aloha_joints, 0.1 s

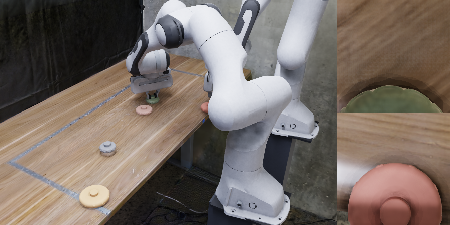R joints 8 -9 0 -174 0 166 45, 296 -211 99, 0 0 -100, 13 -99 0, 76. L joints -26 51 -10 -88 12 138 38, 579 -148 28, 0 0 -100, -57 -82 0, 21. Camera -216 1042 757, 44 -75 -50, -86 -51 0
[-0.449, 0.897, -0.179, -1.528, 0.209, 2.410, 0.670, 0.26, 0.131, -0.149, -0.007, -3.040, -0.003, 2.892, 0.788, 0.97]

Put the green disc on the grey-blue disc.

[-0.449, 0.880, -0.180, -1.539, 0.208, 2.397, 0.669, 0.20, 0.131, -0.149, -0.007, -3.040, -0.003, 2.892, 0.788, 1.00]
